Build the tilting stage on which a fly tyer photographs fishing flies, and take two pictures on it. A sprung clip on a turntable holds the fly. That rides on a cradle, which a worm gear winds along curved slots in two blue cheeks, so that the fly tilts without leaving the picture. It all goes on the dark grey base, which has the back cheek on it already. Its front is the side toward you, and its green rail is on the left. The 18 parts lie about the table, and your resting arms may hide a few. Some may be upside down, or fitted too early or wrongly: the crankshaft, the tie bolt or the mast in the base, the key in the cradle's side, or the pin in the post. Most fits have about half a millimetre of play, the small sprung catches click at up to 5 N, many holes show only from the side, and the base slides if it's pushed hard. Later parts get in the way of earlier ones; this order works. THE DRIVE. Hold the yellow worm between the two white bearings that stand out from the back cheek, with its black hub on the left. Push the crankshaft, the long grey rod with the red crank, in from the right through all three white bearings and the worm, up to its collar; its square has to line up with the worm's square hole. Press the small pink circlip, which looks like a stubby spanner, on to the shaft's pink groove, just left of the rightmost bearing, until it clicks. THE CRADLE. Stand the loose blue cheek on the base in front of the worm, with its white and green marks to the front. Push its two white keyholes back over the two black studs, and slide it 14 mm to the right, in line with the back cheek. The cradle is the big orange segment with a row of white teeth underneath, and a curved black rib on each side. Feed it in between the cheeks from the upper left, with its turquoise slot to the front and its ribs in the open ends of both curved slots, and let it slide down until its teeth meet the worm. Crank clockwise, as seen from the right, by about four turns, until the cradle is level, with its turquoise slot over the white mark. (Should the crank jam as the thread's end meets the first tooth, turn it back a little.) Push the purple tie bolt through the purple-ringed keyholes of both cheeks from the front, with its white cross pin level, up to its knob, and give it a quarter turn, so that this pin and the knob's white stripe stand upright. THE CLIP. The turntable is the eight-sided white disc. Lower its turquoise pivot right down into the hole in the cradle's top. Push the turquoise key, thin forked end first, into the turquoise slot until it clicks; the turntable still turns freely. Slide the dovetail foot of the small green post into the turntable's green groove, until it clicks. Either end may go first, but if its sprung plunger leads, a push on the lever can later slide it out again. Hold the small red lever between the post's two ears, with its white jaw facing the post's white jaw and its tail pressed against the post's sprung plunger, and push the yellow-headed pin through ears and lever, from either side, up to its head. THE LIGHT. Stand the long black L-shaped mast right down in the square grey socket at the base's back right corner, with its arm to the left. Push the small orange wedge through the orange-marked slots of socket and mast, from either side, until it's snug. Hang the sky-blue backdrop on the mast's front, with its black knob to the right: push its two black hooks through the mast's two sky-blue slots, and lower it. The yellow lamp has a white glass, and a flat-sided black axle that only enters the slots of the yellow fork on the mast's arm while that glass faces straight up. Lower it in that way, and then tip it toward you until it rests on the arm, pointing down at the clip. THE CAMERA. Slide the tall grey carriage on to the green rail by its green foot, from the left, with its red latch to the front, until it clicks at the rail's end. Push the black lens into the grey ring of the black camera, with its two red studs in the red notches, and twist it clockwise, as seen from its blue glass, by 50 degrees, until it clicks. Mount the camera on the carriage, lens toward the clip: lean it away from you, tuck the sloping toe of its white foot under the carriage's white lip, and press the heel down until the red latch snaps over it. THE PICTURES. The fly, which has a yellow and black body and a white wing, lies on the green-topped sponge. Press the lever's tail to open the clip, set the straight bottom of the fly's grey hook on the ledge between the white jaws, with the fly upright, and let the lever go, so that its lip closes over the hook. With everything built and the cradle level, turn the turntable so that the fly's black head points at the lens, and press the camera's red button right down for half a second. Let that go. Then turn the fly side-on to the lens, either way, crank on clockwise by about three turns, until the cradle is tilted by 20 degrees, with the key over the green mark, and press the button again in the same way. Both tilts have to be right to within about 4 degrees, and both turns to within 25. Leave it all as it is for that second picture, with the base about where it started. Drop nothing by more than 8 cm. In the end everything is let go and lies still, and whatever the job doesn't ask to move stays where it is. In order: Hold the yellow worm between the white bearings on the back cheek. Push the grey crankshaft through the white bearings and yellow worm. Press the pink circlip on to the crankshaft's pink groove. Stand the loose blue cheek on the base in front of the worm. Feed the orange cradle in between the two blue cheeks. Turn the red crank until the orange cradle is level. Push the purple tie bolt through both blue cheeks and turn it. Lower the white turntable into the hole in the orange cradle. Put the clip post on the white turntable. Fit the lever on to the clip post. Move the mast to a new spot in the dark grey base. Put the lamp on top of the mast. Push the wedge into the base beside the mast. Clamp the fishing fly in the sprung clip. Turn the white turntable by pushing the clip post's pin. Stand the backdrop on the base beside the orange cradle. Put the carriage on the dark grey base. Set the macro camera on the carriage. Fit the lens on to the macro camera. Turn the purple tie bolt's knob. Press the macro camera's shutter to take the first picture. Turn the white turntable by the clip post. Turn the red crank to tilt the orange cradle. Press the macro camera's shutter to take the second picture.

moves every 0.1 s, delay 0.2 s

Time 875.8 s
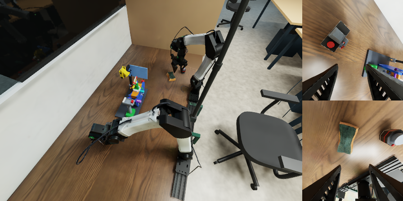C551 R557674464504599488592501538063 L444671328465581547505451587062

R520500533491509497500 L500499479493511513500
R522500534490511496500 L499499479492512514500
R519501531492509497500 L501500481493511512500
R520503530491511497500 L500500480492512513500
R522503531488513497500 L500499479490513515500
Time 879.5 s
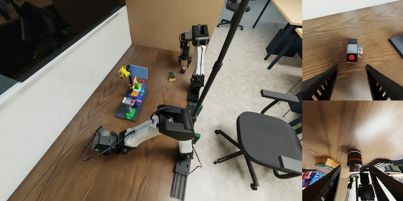C551 R573684486499585447600497494063 L437676318442571541559501581062

R498515495 L488506507
R497514495 L487501507
R497511497 L487497508
R497509498 L486495509501500503500
R497508499 L486492507501500504500
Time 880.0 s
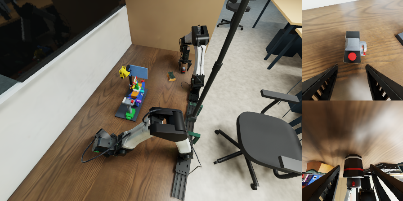C551 R573690482498585447600498493067 L436683318445573541559500580062

R497508499 L486489506501500504500
R497505500 L487487505501500504476
R497503502 L487487505501500504476
R496501504 L489488505501500504488
R496501504 L490489505501500504500
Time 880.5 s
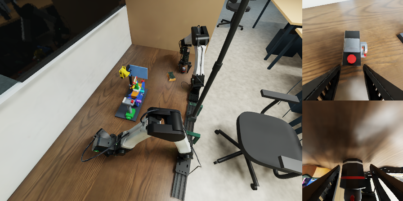C551 R573693481498584446600498493067 L435684319445573541560500580039

R497501504 L492491504501500503500
R497501504 L494493502
R498500503502500500478 L496496501500500501480
R498500502501500500478 L499498501500500501480
R498499501501500500489 L500499501500500501486
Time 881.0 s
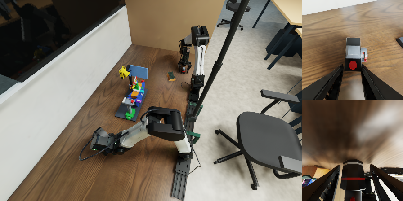C551 R573693481498585447600498492056 L433682320443571541559501580033

R498499501 L500500501500500500487
R499499501 L501500501500500500487
hold
R499499501501499500480 L501492500
R499499501501499500480 L501485500
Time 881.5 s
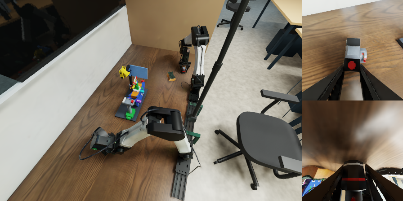C551 R573693481498585448600498492046 L433682320442571541559501581033

R500492500500500500489 L501475500
R500484500501500500489 L500466500
R500475501501500500489 L498462500500500504490
R500467504 L494458500500500506490
R499470508504500500490 L494464500500500506490
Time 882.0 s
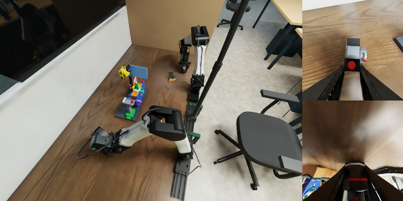C551 R573691479498583445600497492038 L434680320446574541559498581033

R499476509505500500490 L495471500500500506490
R499482507504500500490 L496477500500500505490
R500484505503500500490 L497479500500500505490
R500486506504500500490 L497479500500501505490
R500488506504500500490 L497479500500501505490
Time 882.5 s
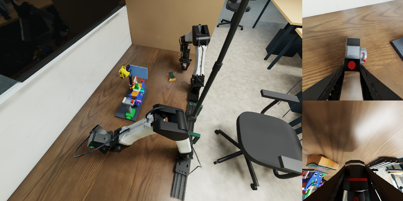C551 R573685480498584445600497492038 L434676320445573541559499581033

R500489506504500500490 L497481501500500504490
R500490506504500500490 L497487501500500503490
R500490506504500500490 L499494500
R500489506504500500490
R500491504
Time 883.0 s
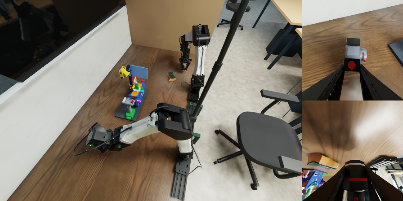C551 R573684481498584446600497492038 L433670320442571541559502581033

R500495503
hold
hold
hold
hold
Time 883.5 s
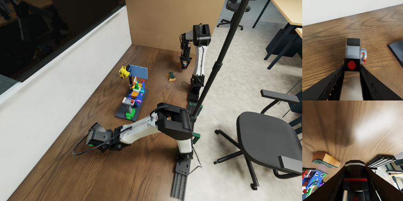C551 R572682482498586449600498492038 L433670320442571541559502581033

R498498495503498500490
R496495491508496500490
R492490484513493501490
R491487479516491501490
R490486477517489501490
R492487477518488500490
R492489478518488501490
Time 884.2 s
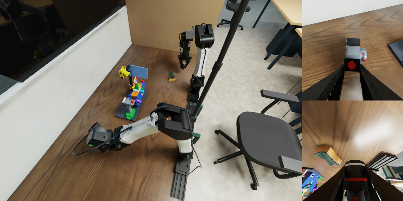C551 R568676477499594467600501501038 L433670320442571541559502581033

R492489479518488501490
R490490481518488502490
R489491482517489503490
R486493482517490504490
R483494482517491505490
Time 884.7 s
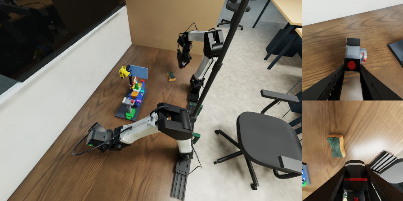C551 R562668469497600495598504520038 L433670320442571541559502581033

R477496481517492506490
R472497480517494506490
R482502486510498503490
R483505487509503502490
R478508487510505502490
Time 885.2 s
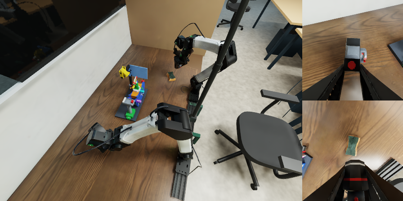C551 R550662460484597520592508538038 L433670320442571541559502581033

R472507482512505503490
R474508482513508503490
R476509484514511502490
R476510485515513502490
R486509496512513501490
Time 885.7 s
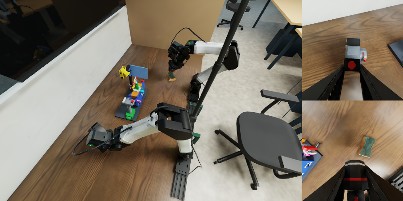C551 R536662449475591532589508545038 L433670320442571541559502581033

R487513496514514501490
R484514492517512502490
R480517487518511502490
R483520488521512503490
R483522489523511505490
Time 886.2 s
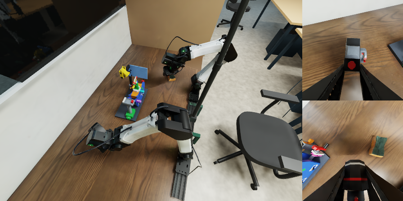C551 R526666440474585547591505542038 L433670320442571541559502581033

R486518493521510506490
R490522496522509507490
R490527496523507508490
R492527498521505507490
R498526503520504506490
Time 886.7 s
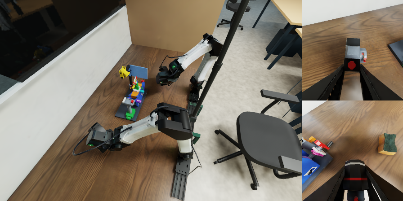C551 R518675431474571565593500537038 L433670320442571541559502581033

R500522505517503506490
R502522506516502504490
R503514508513502503490
R504512508510501502490
R503512508509501502490
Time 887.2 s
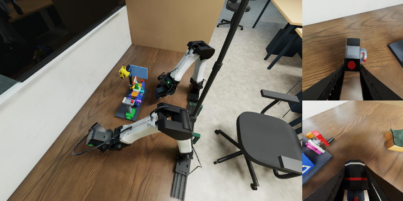C551 R516685429472560575594499535038 L433670320442571541559502581033

R505514508508500500490
R506513509508500499490
R506511509507500499490
R506511508507500498490
R507511508507500498490
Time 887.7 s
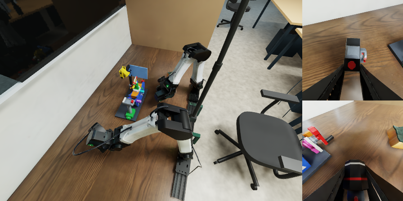C551 R515688429471557577594502535038 L433670320442571541559502581033

R507511508507500498490
R507510508507500499490
R507508508507500499490
R507506509506500499490
R506504509506499499490
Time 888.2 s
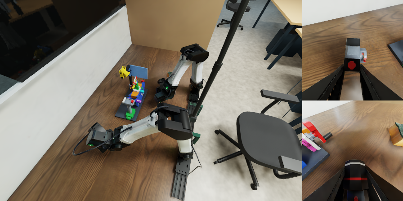C551 R515691429471557577594501534038 L433670320442571541559502581033

R507503509506499498490
R507503509507499497490
R506502508507500498490
R504502507506500498490
R503501505504500499490
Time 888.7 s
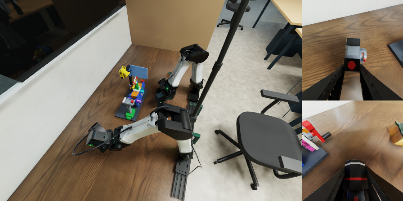C551 R516692430471555578594501535038 L433670320442571541559502581033

R502500503
hold
hold
hold
hold
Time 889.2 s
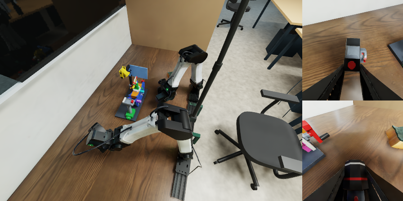C551 R517692431471552580594498535038 L433670320442571541559502581033

hold
R500501500499500500514
R500501500499500500513
R500501500500500499509
hold
hold
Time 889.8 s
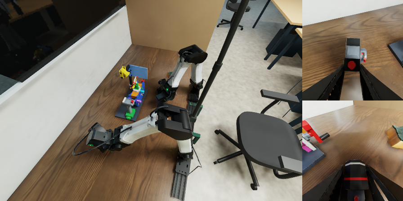C551 R516692431471552580594499535049 L433670320442571541559502581033

hold
R501498496498500499508
R502495493496500499508
R502493491490501497500
R499491487483501498500
R496489485477501497500
R496490487474500494500
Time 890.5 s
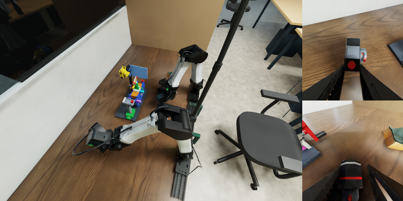C551 R519691431474557578594495535057 L433670320442571541559502581033

R497493490472500492500
R497494489471498491500
R497494489471497490500
R496493489471497490500
R495493489470497491500
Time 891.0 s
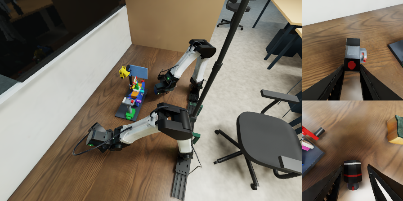C551 R519688430482579558594497533057 L433670320442571541559502581033

R494492488470496493500
R493491488470496493500
R492490488470496494500
R491490489470496495500
R492491489470496494500
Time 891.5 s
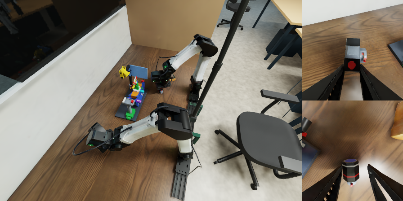C551 R519687430496595531594494533057 L433670320442571541559502581033

R492493489469496494500
R492495490469496494500
R491494490469496495500
R490493490470496495500
R488494492470497496500
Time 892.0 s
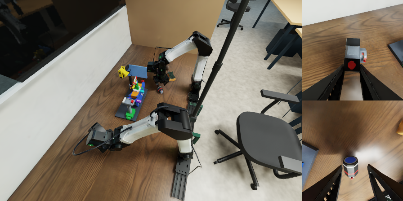C551 R520685431509600498594492534057 L433670320442571541559502581033

R489493492470498497500
R488493493472498498500
R488493493473499499500
R488493493478499501500
R488493493481500502500
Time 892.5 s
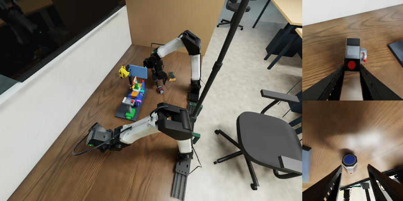C551 R520685431523592468592490537057 L433670320442571541559502581033

R489493493487500503500
R490493494491501504500
R492493494493501504500
R493493495494502503500
R493493496495502503500
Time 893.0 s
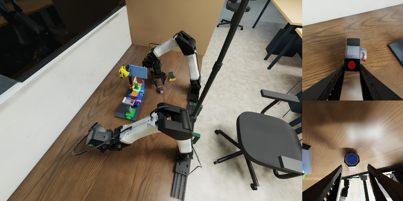C551 R519685431524587458591494540057 L433670320442571541559502581033

R493494496495503503500
R494495497496502502500
R497497498497501501500
R498499499
hold
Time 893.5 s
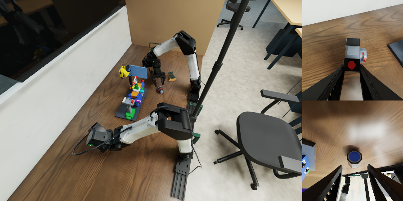C551 R517684430522586454592498539057 L433670320442571541559502581033

hold
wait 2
R502504497
R503509494500501500500
R505513491
R508516488
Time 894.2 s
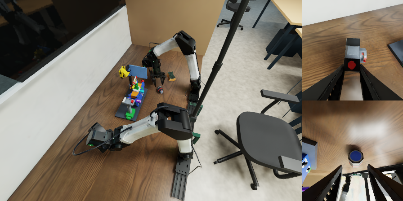C551 R516684430520586453592499539057 L433670320442571541559502581033

R508514489
R507511489
R506510489
R506510488
R505508490
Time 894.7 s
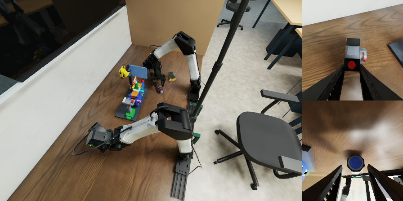C551 R517689428519586452593500538057 L433670320442571541559502581033

R506506491
R505505492
R505505493
R504504493
R504504493499500498488
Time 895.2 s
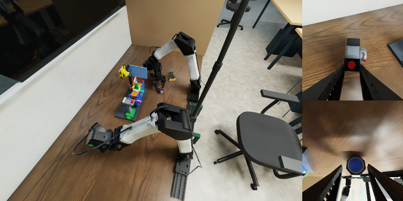C551 R518690427519586452593500537057 L433670320442571541559502581033

R504503494499500498488
R502502497500500499494
R501501498
hold
hold
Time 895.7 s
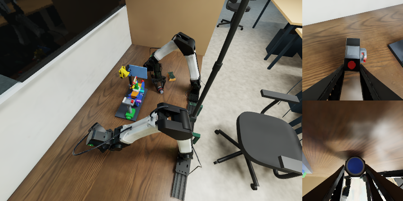C551 R519691426521585452593499537046 L433670320442571541559502581033

R500500501500500500480
R500500501500500500480
R500500501500500500489
R500500501500500500489
R500500501500500500489
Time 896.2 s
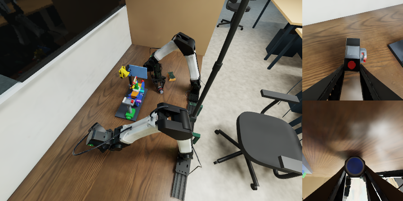C551 R519691425521585452593498537038 L433670320442571541559502581033

R500493501
R500485501
R500476501
R495468502
R491467504502500505490
R490468504502500507490
R491476504502500507490
R492483503502500506490
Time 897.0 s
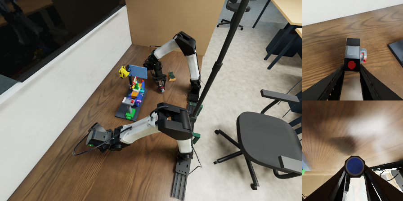C551 R521684425525583450593494537038 L433670320442571541559502581033

R493486503502500505490
R493486503502500505490
R493486503502500505490
R493486503502500505490
R494489503501500504490
R497494502
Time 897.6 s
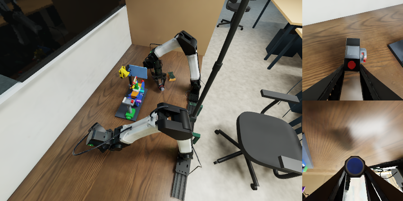C551 R519681425523584451593497537038 L433670320442571541559502581033

R499498501
hold
hold
R500494497500497505490 L508494506501501497490
R501489494500495508490 L517488512502502494490
R502485492500493512490 L523477519504503492490
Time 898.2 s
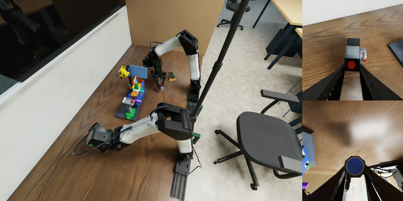C551 R518679425521585452593498537038 L434671320444572541559500581033

R504486489499491512490 L522462525505504494490
R505489488499490511490 L518456526506505496490
R504491488498489512490 L519455525507505496490
R504491488499489512490 L522459524508505494490
R504490488499488513490 L525461524508505494490
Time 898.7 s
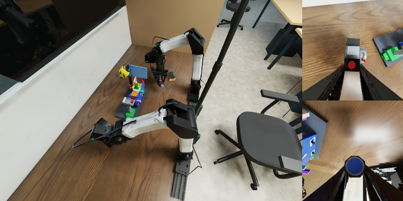C551 R519671424510589455588513545038 L446665327460580545561486578033

R504490488499488513490 L526461525509506494490
R504490488499488513490 L528461524510506494490
R503491488499488512490 L528462524511506494490
R502492488499488513490 L530464524511506494490
R502493488499488513490 L532466524512506494490
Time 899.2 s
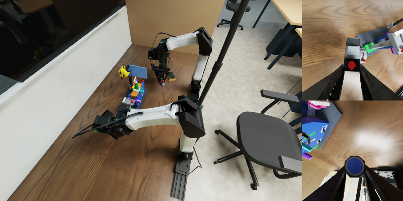C551 R520664421499590457578527556038 L459655334477581554561469573033

R503493488499488512490 L533467524512506493490
R502492488499487513490 L534469524513506493490
R501493488499487513490 L535470525514506493490
R501494487499487512490 L535473524514506493490
R500494487499487513490 L537476525515506491490
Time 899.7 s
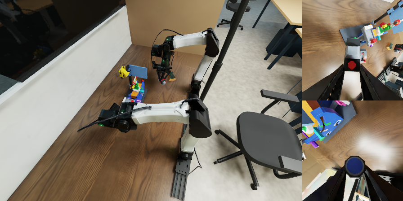C551 R520658419487590458564540566038 L473646341492577564559452565033

R500493486499487514490 L540480526516506490490
R500494487499488512490 L538485524515506489490
R500493486500486514490 L540486524515506488490
R498493485500485516490 L540485526516506488490
R500496487499488512490 L532487520513504490490
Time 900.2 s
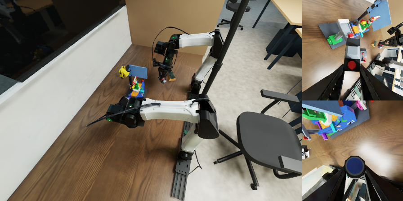C551 R519652416475587458546549574038 L486640349504567574557437553033

R499495486499487512490 L527486517512503491490
R498494484500486514490 L525487515511503492490
R497492482501484517490 L520491512508503494490
R498490481501483519490 L513493508506502496490
R497491481501483519490 L508496505505501497490
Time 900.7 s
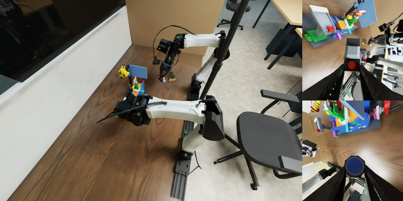C551 R518646412463582456524554581038 L495637355513557581553427543033

R497492480501483518490 L507497504504501497490
R497492479501483518490 L506497504504501498490
R497493479501483518490 L506497504504501499490
R497493478501483518490 L505497503503501499490
R497493478501483518490 L503498502
